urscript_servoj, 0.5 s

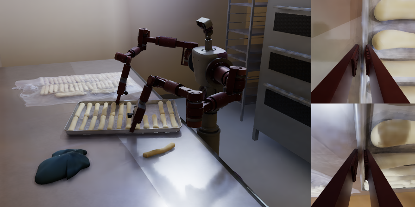R joints 13 66 -6 -85 81 82 -108, 585 -216 43, 28 -4 -96, 16 99 1, 9. L joints -11 52 6 -112 -72 79 -66, 553 254 38, 36 -3 -93, -18 -98 -4, 10. Base. Camera 766 1852 777, -20 -92 -34, -98 21 0
servoj([0.2188, 1.1496, -0.0980, -1.4914, 1.4068, 1.4276, -1.8915]) # right
rq_move(230) # right
servoj([-0.1893, 0.9107, 0.1097, -1.9620, -1.2627, 1.3723, -1.1587]) # left
rq_move(227) # left
set_base([0.000, 0.000, 0.0000])

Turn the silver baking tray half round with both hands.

servoj([0.2049, 1.1509, -0.0857, -1.4169, 1.4158, 1.3968, -2.0505]) # right
rq_move(255) # right
servoj([-0.1591, 0.9453, 0.0700, -1.9946, -1.2348, 1.4553, -1.3056]) # left
rq_move(255) # left
